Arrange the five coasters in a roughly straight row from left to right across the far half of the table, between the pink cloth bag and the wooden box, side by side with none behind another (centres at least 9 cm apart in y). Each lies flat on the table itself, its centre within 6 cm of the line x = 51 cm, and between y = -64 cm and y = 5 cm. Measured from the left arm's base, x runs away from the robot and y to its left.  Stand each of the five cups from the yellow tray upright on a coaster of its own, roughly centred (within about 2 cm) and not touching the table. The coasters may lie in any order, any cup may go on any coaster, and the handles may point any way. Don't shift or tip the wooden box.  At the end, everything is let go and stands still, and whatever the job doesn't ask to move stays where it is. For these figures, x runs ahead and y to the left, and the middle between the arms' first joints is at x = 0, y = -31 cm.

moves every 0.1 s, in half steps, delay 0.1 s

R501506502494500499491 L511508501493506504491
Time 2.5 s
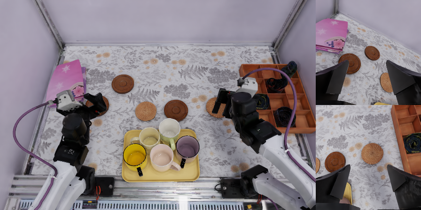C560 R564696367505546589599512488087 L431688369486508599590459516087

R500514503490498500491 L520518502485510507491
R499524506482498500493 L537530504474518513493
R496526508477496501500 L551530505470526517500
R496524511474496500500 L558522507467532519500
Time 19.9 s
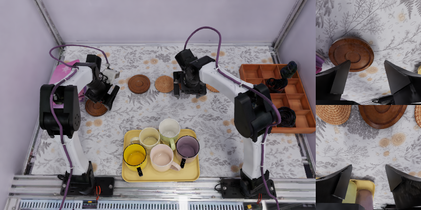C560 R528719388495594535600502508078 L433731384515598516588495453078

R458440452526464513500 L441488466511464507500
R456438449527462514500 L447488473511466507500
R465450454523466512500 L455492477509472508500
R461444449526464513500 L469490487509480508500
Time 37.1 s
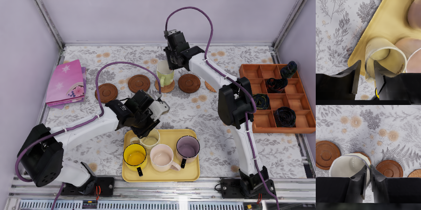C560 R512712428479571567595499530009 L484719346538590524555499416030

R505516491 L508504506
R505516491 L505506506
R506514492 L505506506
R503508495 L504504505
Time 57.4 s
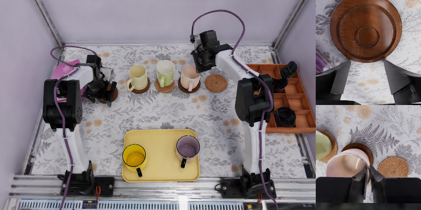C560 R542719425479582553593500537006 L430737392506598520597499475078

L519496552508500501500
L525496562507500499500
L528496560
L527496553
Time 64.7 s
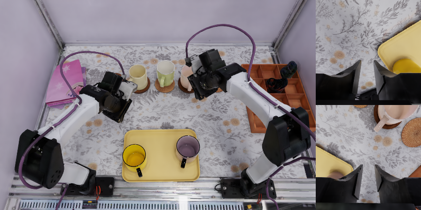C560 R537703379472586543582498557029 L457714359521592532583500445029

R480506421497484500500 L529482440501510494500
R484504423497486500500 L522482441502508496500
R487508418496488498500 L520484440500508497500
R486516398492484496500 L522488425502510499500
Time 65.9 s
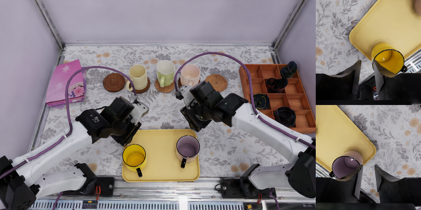C560 R529706348463586534568500573029 L469709336532589532573499431029

R511516453494498492500 L500496474
R510514456494498492500 L499494477501502502500
R511514460494498492500 L498494478
R511514460494500492500 L498496481
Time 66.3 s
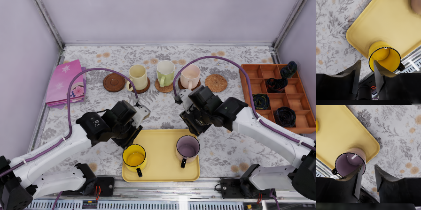C560 R529706344463587533567500574029 L470709333532589532572499430029

R511516460494500492500 L499496480
R512516461494500492500 L498496481500500500500
R512514467494500492500 L496496485
R513512474494500492500 L494496489
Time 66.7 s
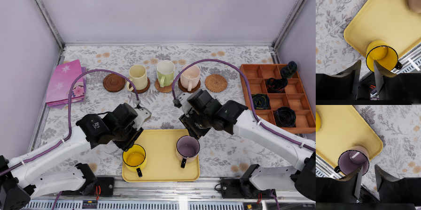C560 R528707341463587532566500575029 L470708331533589532571499430029

R515514477494500492500 L494496492
R515512480495500494500 L494498492
R515512480495500494500 L495498494
R515512480495500494500 L496498495
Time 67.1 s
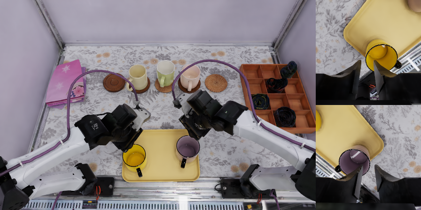C560 R528707341463587532566501575029 L470708330533589532572499430029

R512510483495500494500
R508506488
R505504493
R503502497
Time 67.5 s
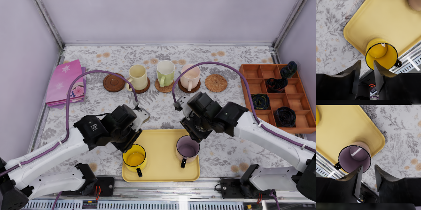C560 R530708339465589530566501575029 L469708330532589532572500430029

hold
hold
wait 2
R500522503 L500522500
R498540504 L497538500
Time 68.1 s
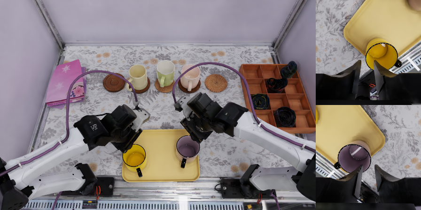C560 R530708338466589530566500575029 L469708330532589532572500430029

R497550505 L496550501
R490530513505500503500 L505530506
R484522518508500506500 L513520513505502493500
R482518520508500506500 L517514515506502492500
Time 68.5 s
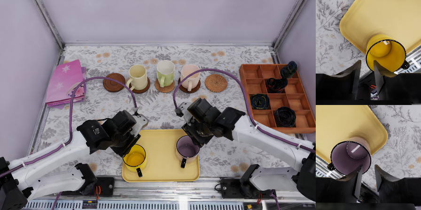C560 R532715336469591528567500575029 L467716328529591530572500430029

R484524515505500506500 L516518513505502493500
R486522514504500505500 L513518510503502495500
R484520515504500505500 L513516510505502493500
R484520515 L513516510503502495500
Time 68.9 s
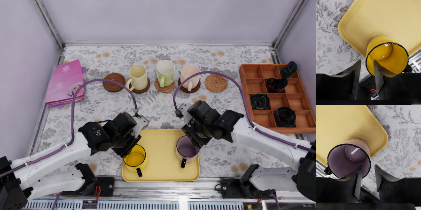C560 R532718337468590529567500575029 L467719328530590531572500430029

R486522514 L513516510503500495500
R486520511 L513512510503500495500
R488514510 L513508510503500495500
R486508511 L512504508
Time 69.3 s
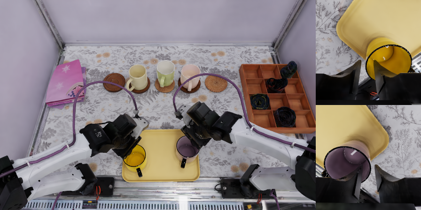C560 R532721337467590529567500575029 L467721328530590531571500430029

R489504512 L512500508
R489504512 L511500507
R490506510 L509500508
R490506510 L508502506
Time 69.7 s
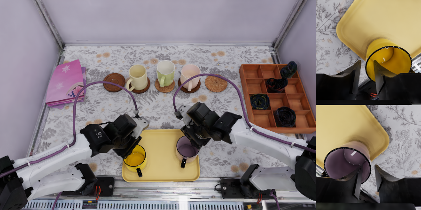C560 R532721338467590530567500575029 L468721329531590532572500430029

R492504509 L505502503
R494502505
R497500503
hold
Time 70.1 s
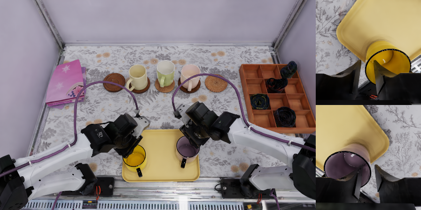C560 R530722339466589530567500575029 L469722330532589532571500430029

hold
hold
hold
R502502499500500500471 L499500498500500500471
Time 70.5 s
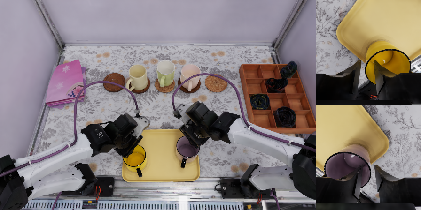C560 R530722339466589530567500575029 L469722330532589532571500430029

R502502499500500500471 L499500498500502500471
R502500499500500500482 L499500498500500500482
R500500497500498500495 L502500499500502500494
R500500497498498501495 L502500499500502500494
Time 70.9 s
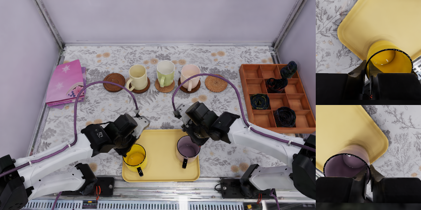C560 R530722339466589531567499574006 L468722330531589533572500431006

R500500497498498501495 L500500500500502500494
R500478497 L500470500
R502456499 L500442500
R503432503 L493420504500498500494
R504408507 L489400514
R505408525504504505495 L467416532505486493494
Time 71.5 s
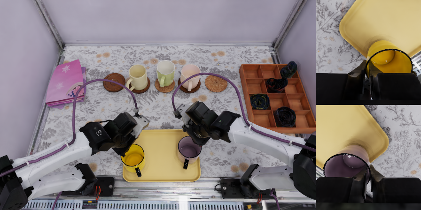C560 R532720338469590529567499575006 L467717329529590531572501431006

R509420539505508506495 L443440541503478495494
R513442538504508507495 L440462534502480496494
R519456546502510506495 L438470535503482497494
R520464553504510507495 L443470538503484495494
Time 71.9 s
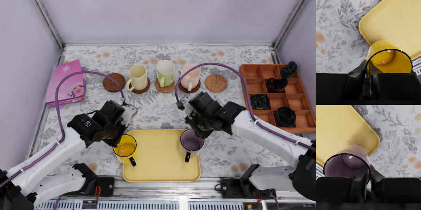C560 R534713342471591531570498571006 L458712335523591535582501442006

R519468564504510507495 L438470548506480492494
R509468555505506509495 L458470540508488494494
R507468559505506509495 L459470541508490494494
R508466563506506511495 L457470545508488494494
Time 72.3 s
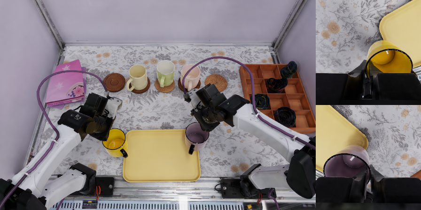C560 R540713349475591532576498566006 L446712340517591538590502455006

R513464577507510512495 L442472555508480491494
R509464568509508511495 L455470552511486494494
R507464569510508510495 L460468558513488494494
R508464576512508511495 L459464567515488493494
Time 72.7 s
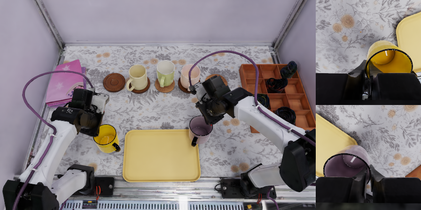C560 R545714356478592532580499560006 L436713344512592537595501469006

R514464590512510511495 L446464580515480493494
R509464578512508511495 L459464570517486496494
R510464582514508511495 L464464576519486498494
R513464585514510511495 L463464582519482498494
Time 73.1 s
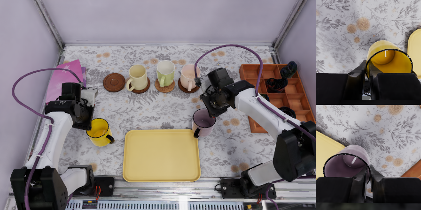C560 R550714364481592533584499554006 L428714350507592537598500481006

R515464591514512511495 L457464587517476496494
R525464603514514511495 L453466600519468498494
R527464607515514509495 L458464607519464498494
R523462598515512509495 L464464602518466500494
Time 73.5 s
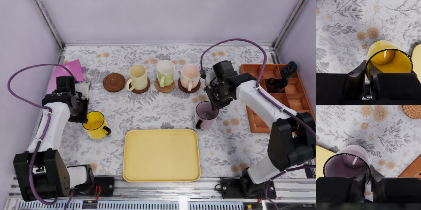C560 R555715373483592534588499547006 L422714358504592538600500491006

R525464601515514509495 L468464606518462500494
R528464601515514509495 L472464608518458503494
R527464597515514509495 L477464601517458502494
R533464597513516507495 L486464609518456503494
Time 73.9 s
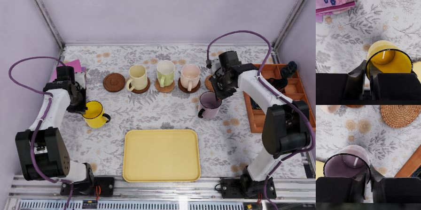C560 R560715385485592536592499539006 L418715370497592538600500508006

R533464597513516507495 L496464612518454503494
R532464593512516506495 L503462608517458502494
R535466590512518506495 L511464612517458502494
R537468583509518505495 L517464610517456502494
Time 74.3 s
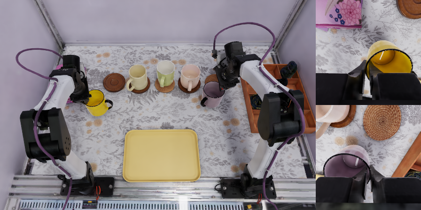C560 R565715397488591540595499532006 L418715382489592537597501525006

R539468582508520504495 L520464607515456503494
R542468580508520504495 L529466603513456503494
R541468572508520504495 L528468591511456501494
R538468562507520502495 L526468579510460502494
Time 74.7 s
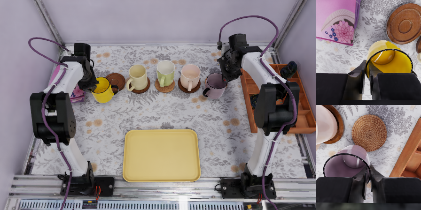C560 R570716408490591541597499525006 L423715397482591537591501541006

R533466556507518502495 L520468566510464502494
R524466542507514502495 L510468544508472504494
R521464535507512502495 L506468536508476504494
R520464530507510502495 L504468533508478504494
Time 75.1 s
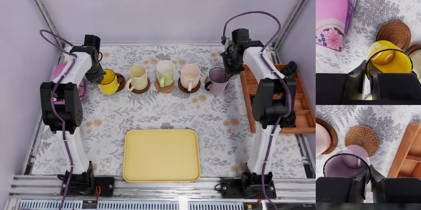C560 R574716415493591542598499518006 L427715406478591535585501552006

R520464530507510502495 L505466537509480505494
R521466532508510501495 L505466537509484505494
R518466529507510502495 L505466532509486505494
R517466527508508501495 L503466529508486504494
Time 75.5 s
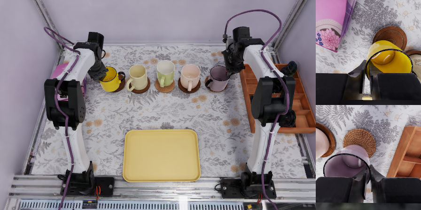C560 R575716417494591541599499516006 L429715409475591533582502558006

R517464527510508502495 L501466530509486505494
R517464527510508502495 L502468532509486505494
R516462526510508502495 L500468526509488505494
R515462524510508502495 L498468520509492505494
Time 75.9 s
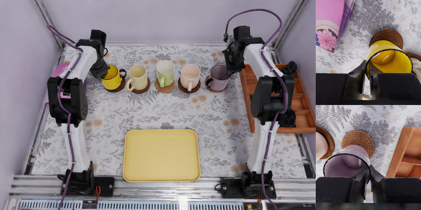C560 R576717418494591541599500515006 L430716412473591532579502561006

R512464518508506501495 L496466514508494504494
R511464517508506501495 L493464513509494505494
R510464518508506501495 L493464516509494505494
R510462518510506502495 L494464518511494504494
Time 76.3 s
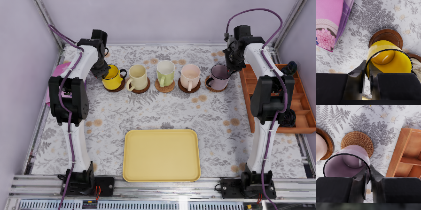C560 R577716419495591541599499514006 L430716412473591531579503562006

R510466518510504502495 L495468517511496504494
R507476512507502502495 L495480509507496502494
R503488503 L497490503
R497494500 L498492501
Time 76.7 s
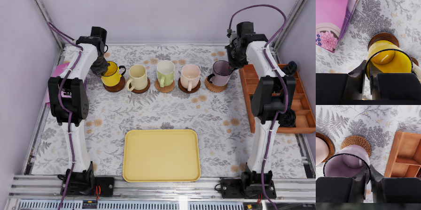C560 R578713421495590544599499511006 L429712414471590533577502563006

R494496499 L501492502
R494496499 L501494502
R494496499 L501494502
R494496499 L501494502
R494496499 L500494500
R497496500 L500496500
R497496500
